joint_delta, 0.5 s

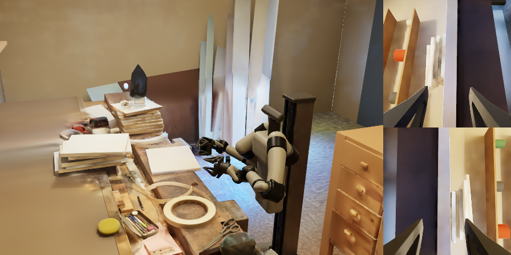R joints 43 22 68 -142 5 -55 -48, 346 -277 70, 83 56 0, 1 -1 100, 45. L joints -49 45 -98 -145 -56 53 8, 359 -98 70, 72 -70 1, 1 0 -100, 46. Torso joints 400. Base. Camera 917 1571 913, -26 -90 -34, -96 28 0

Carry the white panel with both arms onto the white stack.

R464505459514467499498499 L509479536518508499484499 B500500500
